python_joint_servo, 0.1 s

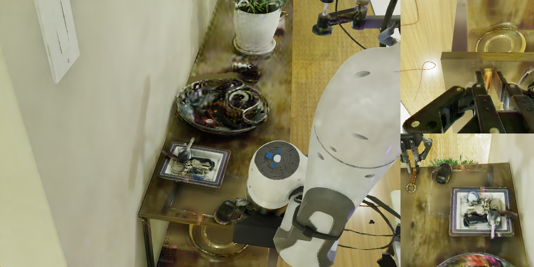R joints 34 43 -40 -145 18 180 74, 421 -195 19, 1 -44 -90, 100 0 1, 19. Camera 448 501 803, 13 -77 -62, -99 -17 0
arm.servo_j([0.601, 0.758, -0.697, -2.525, 0.319, 3.149, 1.297])
arm.gripper.move(0.019)

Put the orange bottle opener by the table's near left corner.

arm.servo_j([0.601, 0.758, -0.697, -2.525, 0.319, 3.150, 1.296])
arm.gripper.move(0.024)
